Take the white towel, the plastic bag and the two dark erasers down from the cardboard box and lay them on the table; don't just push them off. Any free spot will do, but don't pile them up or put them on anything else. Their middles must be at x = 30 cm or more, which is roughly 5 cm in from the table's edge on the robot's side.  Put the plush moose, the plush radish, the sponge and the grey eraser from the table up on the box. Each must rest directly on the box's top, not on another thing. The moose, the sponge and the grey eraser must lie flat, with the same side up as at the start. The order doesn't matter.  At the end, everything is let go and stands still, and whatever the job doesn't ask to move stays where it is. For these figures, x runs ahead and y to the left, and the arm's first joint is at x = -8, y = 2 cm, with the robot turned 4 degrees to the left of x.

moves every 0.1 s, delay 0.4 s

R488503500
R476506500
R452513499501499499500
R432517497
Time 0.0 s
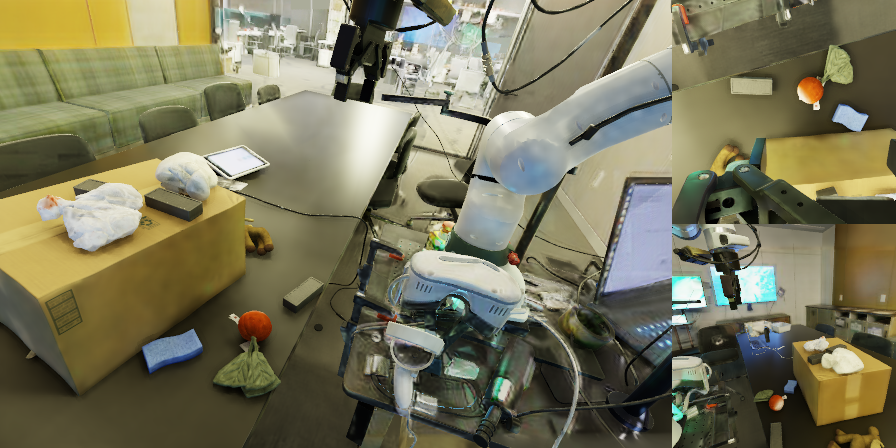C531 R510528398492599493447489416085e633467383

R415520496501499496500
R405522497501499495500
R399523498501500495500
R397523500501500495500
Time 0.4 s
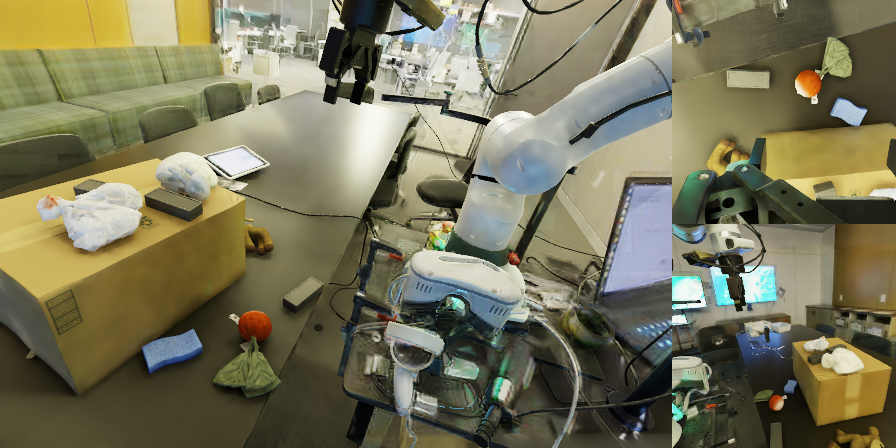C531 R501531398490599494448490415085e625463384

R396523501501500495494
R396522501502500496494
R395522500502501496495
R394522499501501497500
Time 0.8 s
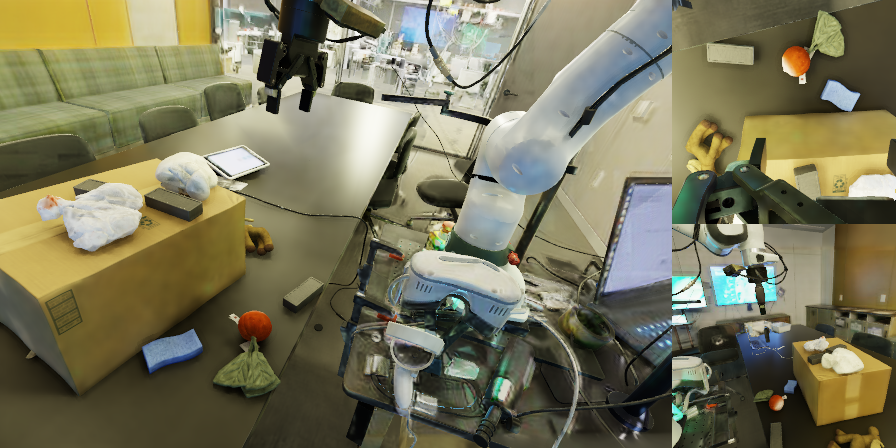C531 R476539397493600495450492414085e601455389

R394522499501501497500
R394522499501501497500
R395522499501501496500
R395521497501501496500
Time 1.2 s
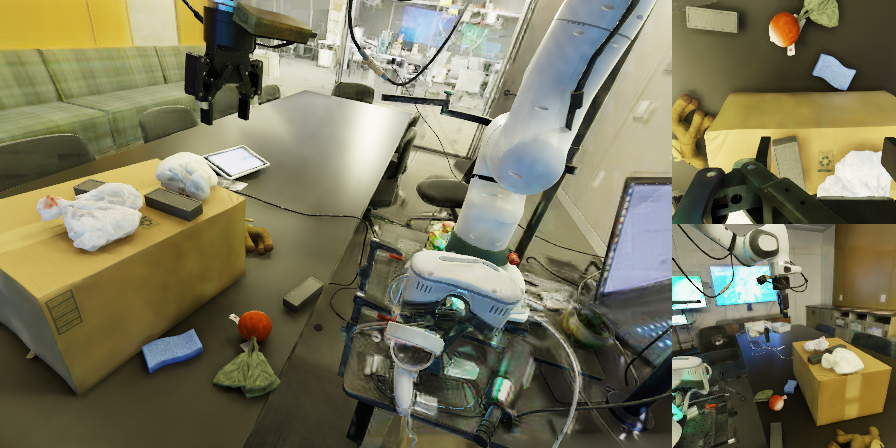C531 R449546396496600497451495413078e571455397

R401518497501501496500
R408513499501501497500
R424500502
R430481505502503505500
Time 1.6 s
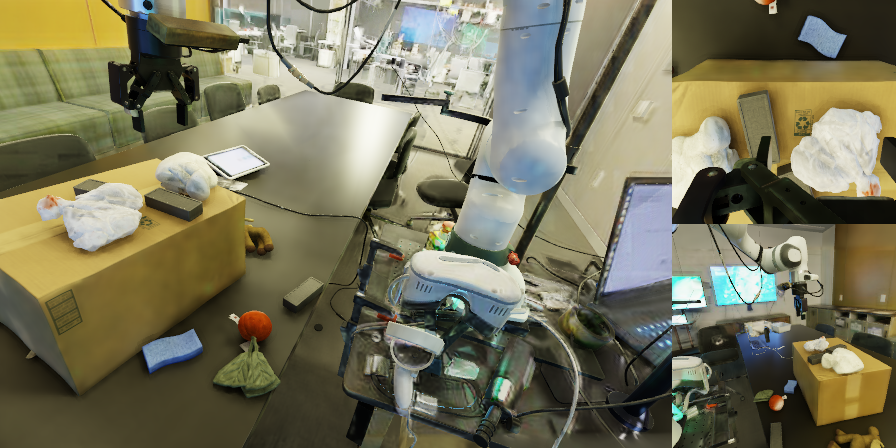C531 R422553396497600498452497412078e544468402

R438465508502504507500
R459467507502503505500
R474481504501502503500
R485494502
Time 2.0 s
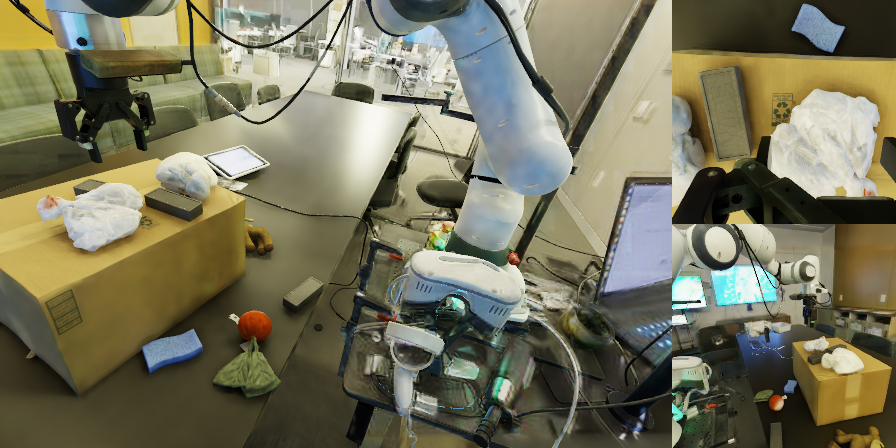C531 R405565394504600499454501411078e523486403

R492501503
R495502503
R497500503
R497498502
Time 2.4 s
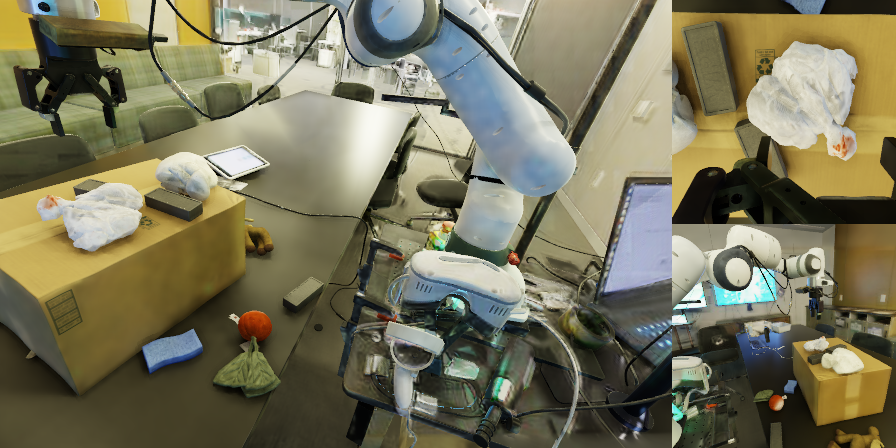C531 R396556395500600498452498412078e516497401

R497495502
R498494502
R499495502
R500497502
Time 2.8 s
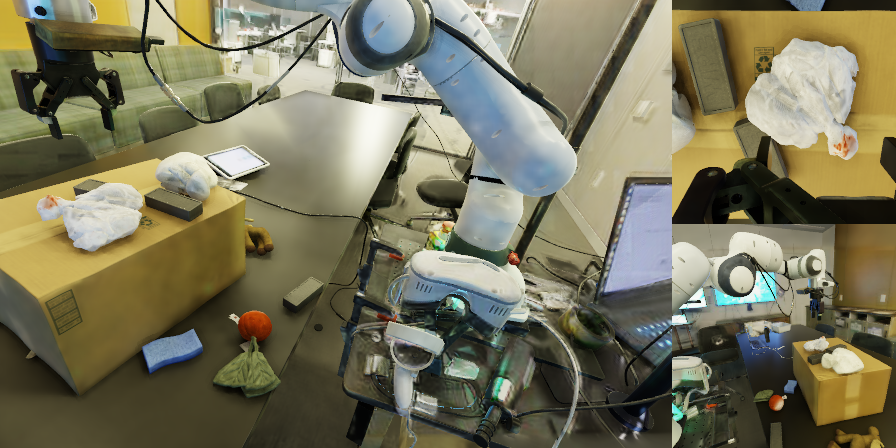C531 R395558395501600499451500413078e514501400

hold
hold
R501502500
hold
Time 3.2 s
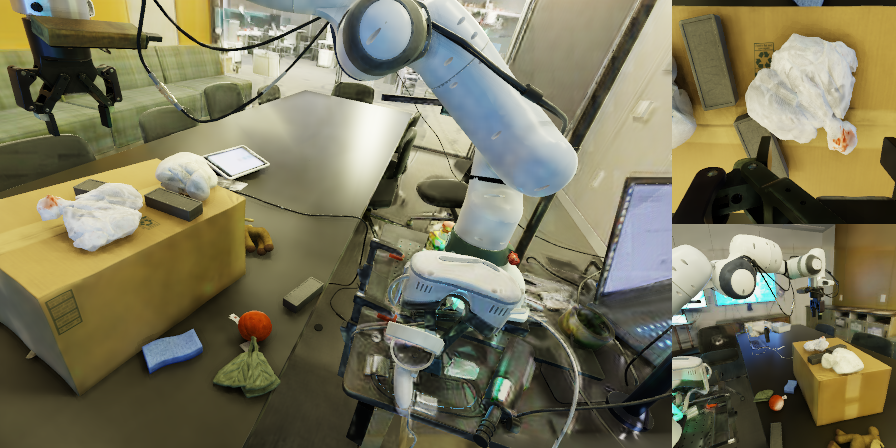C531 R394556395500600500451500413078e514502399

hold
hold
hold
R501513499
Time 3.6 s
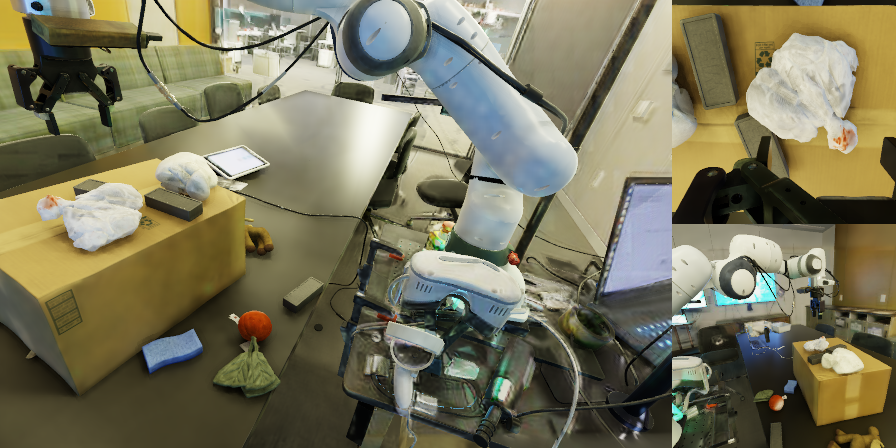C531 R394557395500600500451500413078e514502399

R502527497500501500500
R502553495
R504573494500503500500
R507578494500504499500
R509575495500504499500
R507557496500504500500
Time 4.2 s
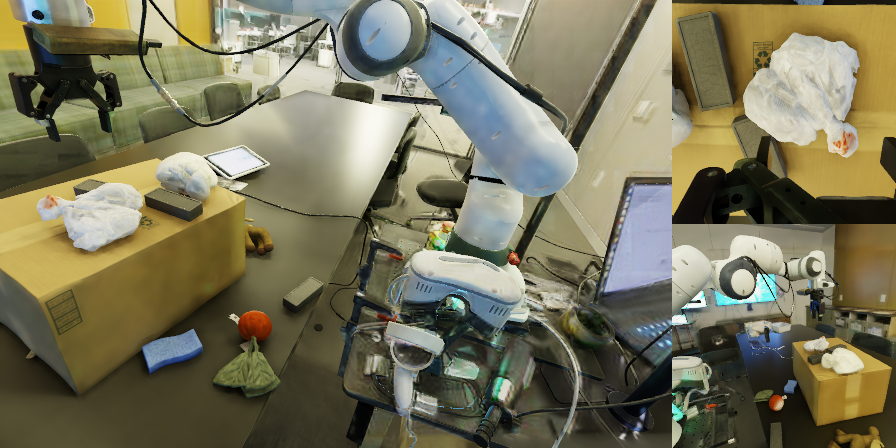C531 R393563395500600500452500412078e514502400

R505542497500504501500
R503525498500504501500
R502515499500504501500
R501506499500504502460
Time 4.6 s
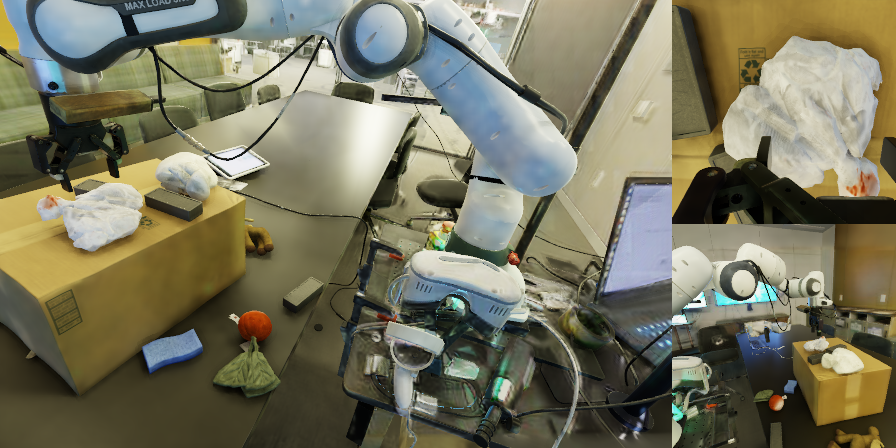C531 R394587393501600500453501412078e513504401

R500502499500504502460
R500501499500504502460
R501500499500504501460
R501499499500504501460
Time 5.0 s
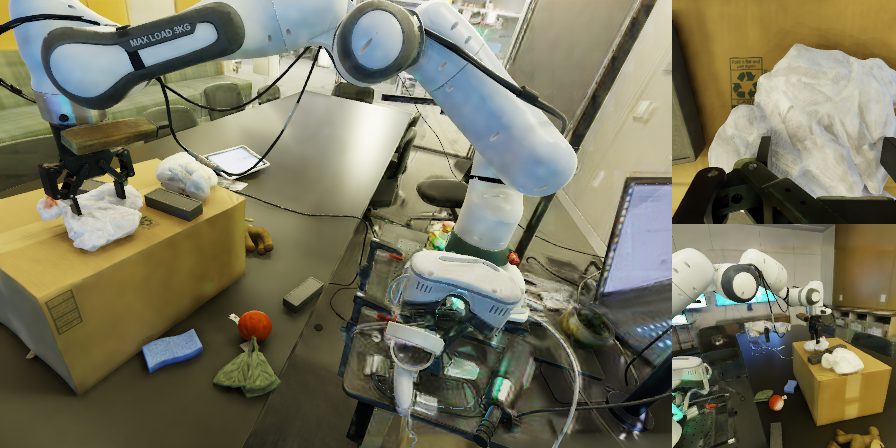C531 R395594393502600500453501412075e513505401

R502499499500504501460
R502499499500503501462
R503499500500502500471
R503497500500501500480
